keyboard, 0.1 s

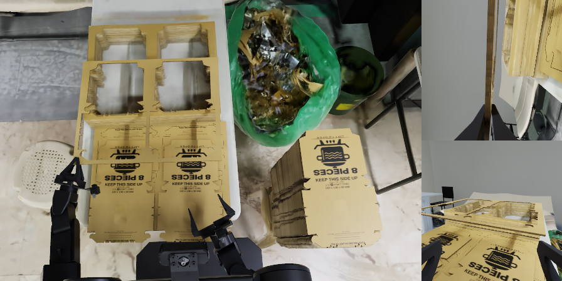R -17 1132 173, -43 -18 88, 90 0 44, 99. L -457 1188 331, 17 -6 98, 7 100 5, 5. Camera 1324, 0 95 32, 100 0 0

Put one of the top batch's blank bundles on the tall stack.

R> d8 f5 s4 i2 e1 l1 x1 L> a1 r1 w14 x5
